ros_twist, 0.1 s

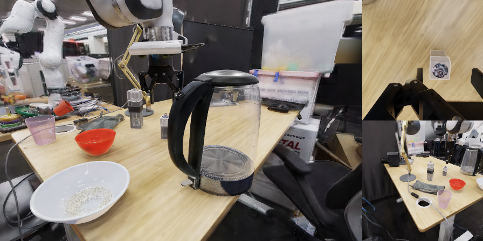R 607 -125 135, 2 -5 -100, -35 94 -5, 68. Camera 126 -435 268, 85 43 -32, 46 -89 2

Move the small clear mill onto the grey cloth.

twist: {linear: {x: 0.007, y: -0.004, z: -0.013}, angular: {x: 0.00, y: 0.00, z: 0.00}}
gripper: {position: 0.068}
